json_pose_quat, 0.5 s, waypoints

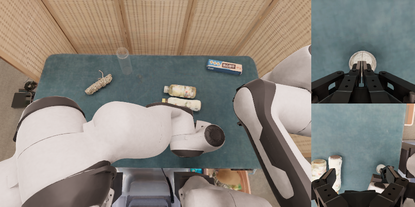R 315 -353 313, -2 1 -100, -100 -1 2, 85. L 212 -229 58, -1 -1 -100, -24 -97 2, 2. Camera 139 -32 877, 35 -2 -94, -1 -100 2
{"right": {"position": [0.315, -0.353, 0.313], "rotation": [0.003, 0.709, -0.705, -0.012], "gripper": 0.085}, "left": {"position": [0.212, -0.229, 0.058], "rotation": [0.008, 0.993, -0.118, -0.004], "gripper": 0.002}}

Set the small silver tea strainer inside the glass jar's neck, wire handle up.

{"left": {"position": [0.350, -0.119, 0.197], "rotation": [-0.032, 0.992, -0.119, 0.002], "gripper": 0.000}}
